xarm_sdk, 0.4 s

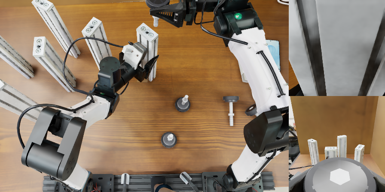R 420 9 433, -1 100 0, 100 1 -2, 57. L 421 20 179, 71 -67 -19, -68 -73 1, 61. Camera 28 32 911, 31 1 -95, -2 -100 -2
right.set_servo_cartesian([419.8, 9.0, 432.6, -95.9, -88.6, 6.4])
right.set_gripper_position(509)
left.set_servo_cartesian([421.3, 20.2, 179.0, 178.2, -79.0, -41.5])
left.set_gripper_position(545)

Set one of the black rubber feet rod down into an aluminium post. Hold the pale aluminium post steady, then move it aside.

right.set_servo_cartesian([418.0, 31.9, 408.9, -99.5, -88.6, 13.3])
right.set_gripper_position(395)
left.set_servo_cartesian([421.1, 20.5, 179.2, 178.2, -79.0, -41.4])
left.set_gripper_position(396)
